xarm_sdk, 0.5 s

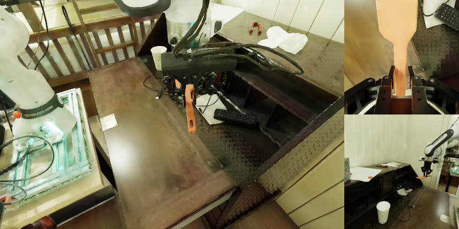R 421 -314 211, 0 -3 -100, 91 -42 1, 25. Camera 230 -622 534, 28 64 -72, 89 -46 -7
arm.set_servo_cartesian([420.6, -314.1, 211.1, 179.3, 1.3, 65.2])
arm.set_gripper_position(240)

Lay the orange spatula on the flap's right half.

arm.set_servo_cartesian([356.3, -335.2, 175.6, 178.2, 1.7, 60.2])
arm.set_gripper_position(1)
